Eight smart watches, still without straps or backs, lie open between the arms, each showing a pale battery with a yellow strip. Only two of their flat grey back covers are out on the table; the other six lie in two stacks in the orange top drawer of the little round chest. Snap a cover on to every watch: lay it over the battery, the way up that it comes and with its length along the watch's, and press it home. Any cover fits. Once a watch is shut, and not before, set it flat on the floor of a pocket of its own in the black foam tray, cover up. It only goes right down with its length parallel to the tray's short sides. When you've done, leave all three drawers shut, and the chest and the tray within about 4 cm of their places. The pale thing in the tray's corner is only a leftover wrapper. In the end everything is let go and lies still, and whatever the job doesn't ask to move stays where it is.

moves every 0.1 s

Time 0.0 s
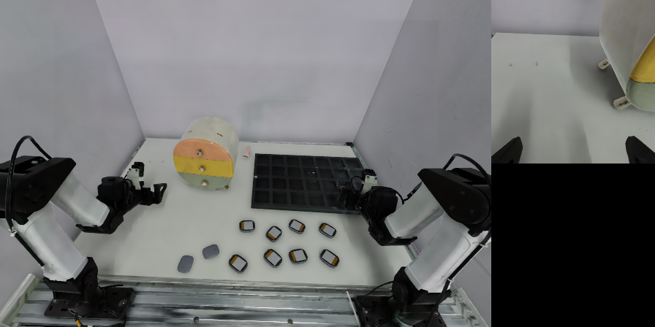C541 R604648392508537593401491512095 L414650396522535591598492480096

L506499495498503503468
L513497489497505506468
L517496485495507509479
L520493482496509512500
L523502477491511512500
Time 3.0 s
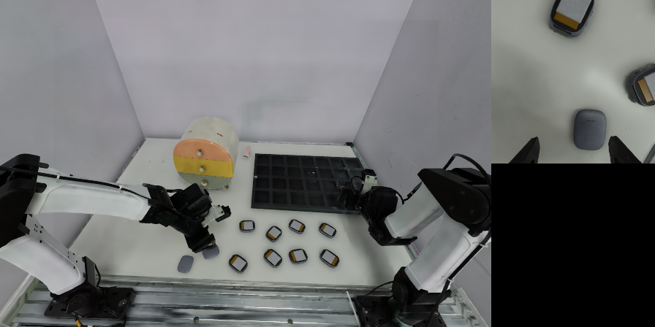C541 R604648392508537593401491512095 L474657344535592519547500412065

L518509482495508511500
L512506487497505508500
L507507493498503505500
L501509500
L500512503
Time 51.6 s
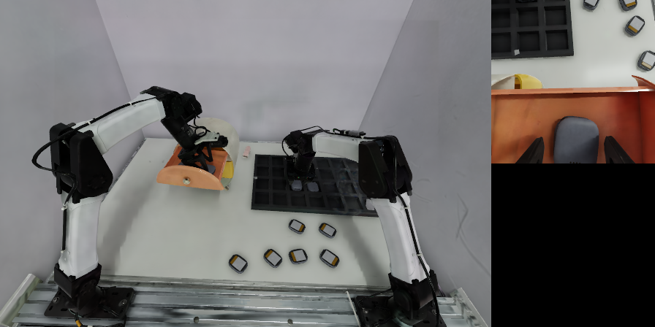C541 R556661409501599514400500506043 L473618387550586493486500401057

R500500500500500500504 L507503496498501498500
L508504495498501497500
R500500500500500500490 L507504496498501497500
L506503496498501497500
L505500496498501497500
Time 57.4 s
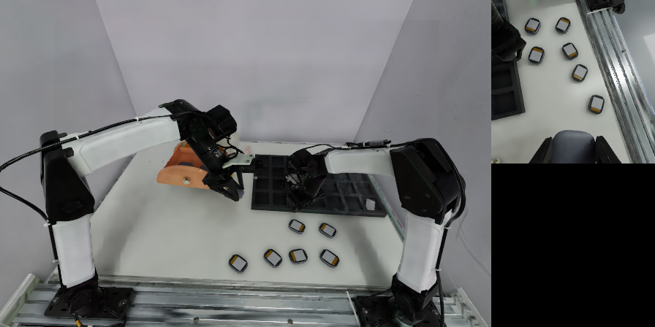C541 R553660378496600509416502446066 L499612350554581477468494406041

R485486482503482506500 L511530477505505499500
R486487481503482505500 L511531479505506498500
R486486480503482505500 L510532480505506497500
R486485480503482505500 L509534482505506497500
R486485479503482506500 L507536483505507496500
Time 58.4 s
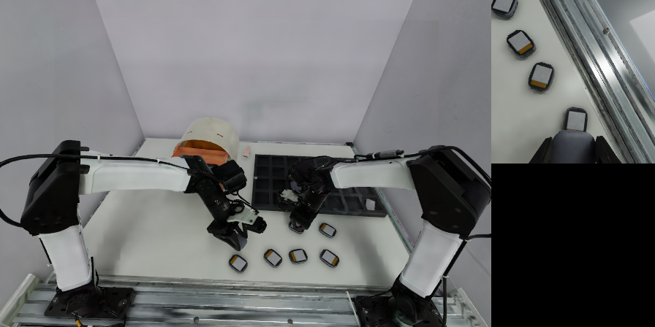C541 R550661363493600506440501420066 L502640330548582467451494413041

R488500493502491506500 L505531489504508494500
R489500498502495506500 L504528492503506495500
R489500499502496506500 L503526493503505496500
R489500499502496505500 L502525493502505497500
R490500499501496505500 L501524493501505498500
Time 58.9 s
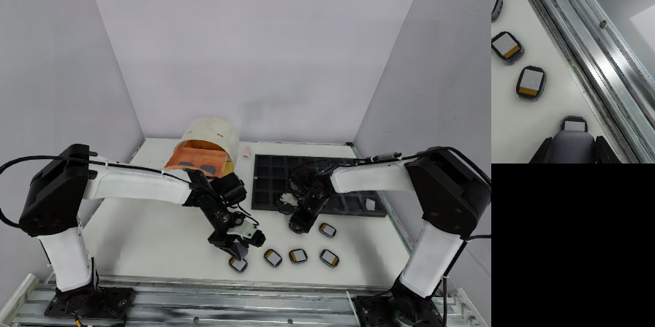C541 R550664362491599508443501418066 L503646327550580467447498415041

R490500498500497504500 L500523495501504499500
R491501498500497504500 L499523496500503499500
R492503497499497504500 L498523496
R492505496499497503500 L498523496
R492506496499497503500 L498523496
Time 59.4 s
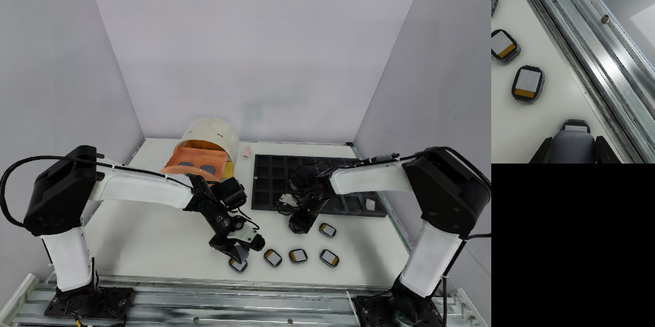C541 R549665363490599509443501418066 L503650327550580467446500416041

R492504496499497503500 L498520496
R492501496499497503500 L497517496
R492499496499497503500 L497514496
R493499496499497503500 L497514495
R493499496499497503500 L496514495
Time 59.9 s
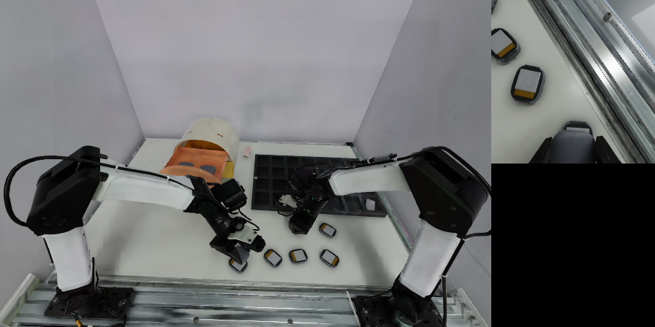C541 R549666363490599509443501418066 L503651327551580468446501416041

R493499495499497503500 L496514495
R493499496499497503500 L496512496
R495498497499498502500 L498507497
R497498499 L500502499
R499498500
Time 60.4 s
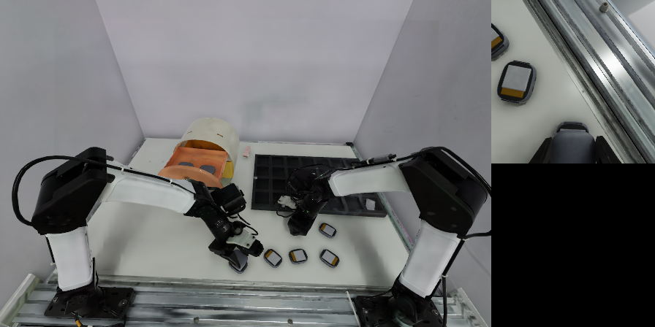C541 R547666361487599507445499416066 L502655326549580466444499417041

hold
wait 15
L499506500
L499512500
L500515500
L502516501
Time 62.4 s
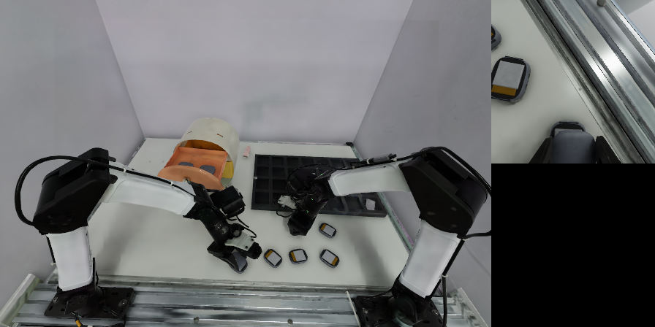C541 R547666361487599507445499416066 L501658325548580465444498417041

L504514502
L505512503
L506510504
L505510503
L501512502501499501500
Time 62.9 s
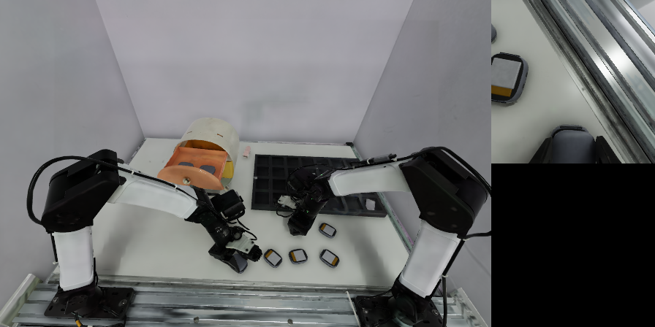C541 R547666361487599507445499416066 L502661325549580466444499417041

L497515501500499503500
L491520500500498507500
L487523500500498509500
L486523500500498509500
L483524499501498511500
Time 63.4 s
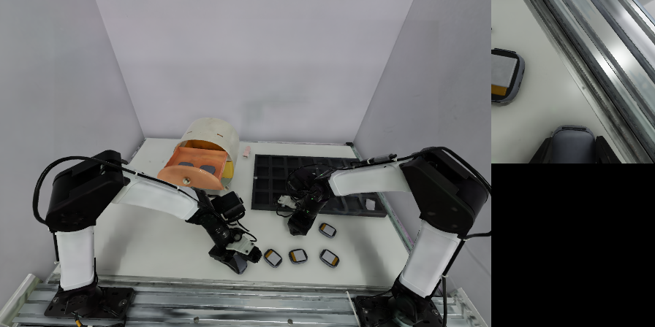C541 R547666361487599507445499416066 L502663325549580465444499417041

L481525499501498512500
L479527499501497513500
L478529499501497514500
L476531499501497515500
L474533499501497516500
L472534498500497516500
L472534498500497516500
L472534498500497516500
L472534498500497516500
L472534498500497517500
L472533498500497517500
L472533498500497517500
L472533498500497517500
L472533498500497517500
R500500500500500500473 L479525498500498512500
